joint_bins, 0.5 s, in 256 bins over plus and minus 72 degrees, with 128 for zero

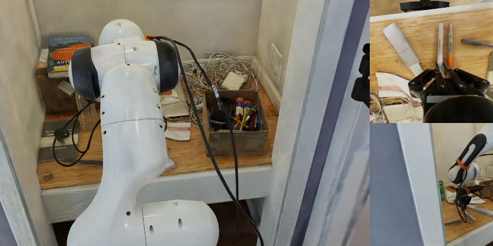R joints 6 46 0 -93 0 131 8, 650 82 20, -13 1 -99, 1 100 1, 16. Camera -445 -40 961, 78 -5 -62, -7 -100 0

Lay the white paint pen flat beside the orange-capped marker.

129 128 127 128 129 128 127 0
